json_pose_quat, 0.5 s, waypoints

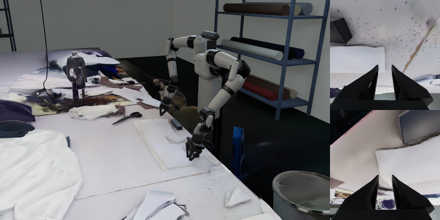R 245 -212 55, 31 -16 -94, 44 90 -1, 32. L 317 435 52, 35 -2 -94, 4 100 -1, 32. Camera 917 1699 822, -32 -88 -34, -94 34 0
{"right": {"position": [0.245, -0.212, 0.055], "rotation": [0.171, 0.220, 0.959, -0.044], "gripper": 0.032}, "left": {"position": [0.317, 0.435, 0.052], "rotation": [0.176, 0.018, 0.984, -0.008], "gripper": 0.032}}

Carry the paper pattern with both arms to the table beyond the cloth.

{"right": {"position": [0.238, -0.221, 0.025], "rotation": [0.172, 0.223, 0.959, -0.042]}, "left": {"position": [0.309, 0.425, 0.022]}}
